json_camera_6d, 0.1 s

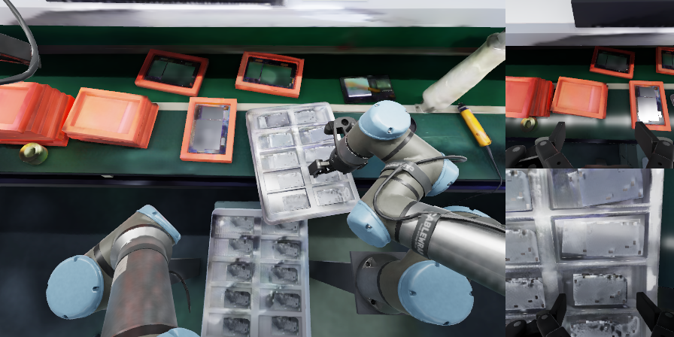R 231 14 731, -4 32 95, 99 -12 8, 88. L -415 -184 415, -1 -15 99, 100 0 1, 88. Camera 751, 0 -34 -94
{"right": {"position": [0.231, 0.014, 0.731], "rotation": [-0.138, -0.939, 0.315, 0.990, -0.117, 0.085], "gripper": 0.088}, "left": {"position": [-0.415, -0.184, 0.415], "rotation": [0.003, -0.988, -0.152, 1.000, 0.001, 0.011], "gripper": 0.088}}

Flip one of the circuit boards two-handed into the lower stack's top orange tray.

{"right": {"position": [0.231, 0.016, 0.736], "rotation": [-0.143, -0.938, 0.315, 0.989, -0.122, 0.087], "gripper": 0.080}, "left": {"position": [-0.415, -0.184, 0.415], "rotation": [0.003, -0.988, -0.152, 1.000, 0.001, 0.011], "gripper": 0.088}}
